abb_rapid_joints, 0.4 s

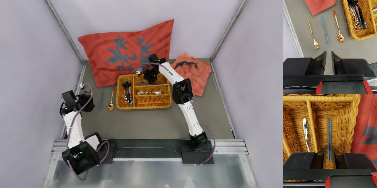R joints 26 147 138 -63 -25 -63, 477 -28 49, 5 50 -86, 100 2 7, 15. L joints 27 54 41 -41 28 33, 235 355 137, 68 -18 -71, -25 -97 1, 18. Camera -165 -2 963, 50 4 -86, 0 -100 -4
T_ROB_R: MoveAbsJ [25.8,147.1,137.5,-63.2,-24.9,-63.3], vmax, fine, tool0;
T_ROB_R: g_MoveTo 15.3;
T_ROB_L: MoveAbsJ [26.9,54.4,41.3,-40.9,28.3,32.6], vmax, fine, tool0;
T_ROB_L: g_MoveTo 18.4;

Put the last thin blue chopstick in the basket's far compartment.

T_ROB_R: MoveAbsJ [25.2,142.9,135.6,-63.9,-26.7,-63.8], vmax, fine, tool0;
T_ROB_R: g_MoveTo 14.9;
T_ROB_L: g_MoveTo 18.2;
